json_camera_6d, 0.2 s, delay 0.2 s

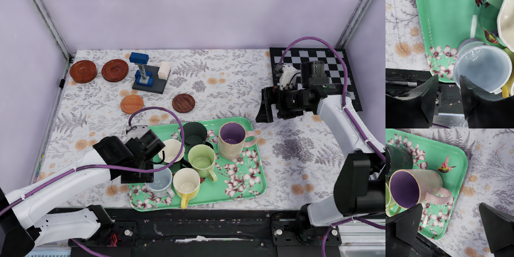R 240 -42 932, -49 2 87, 86 -18 48, 89. L -155 144 884, -2 14 99, 100 -2 2, 32. Camera 948, -3 -51 -86
{"right": {"position": [0.240, -0.042, 0.932], "rotation": [-0.165, -0.983, -0.075, 0.856, -0.180, 0.484], "gripper": 0.089}, "left": {"position": [-0.155, 0.144, 0.884], "rotation": [-0.027, -0.990, 0.139, 0.999, -0.024, 0.024], "gripper": 0.032}}

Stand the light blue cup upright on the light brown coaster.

{"right": {"position": [0.240, -0.042, 0.932], "rotation": [-0.164, -0.983, -0.076, 0.857, -0.180, 0.483], "gripper": 0.089}, "left": {"position": [-0.147, 0.148, 0.903], "rotation": [-0.038, -0.993, 0.110, 0.999, -0.038, 0.001], "gripper": 0.032}}
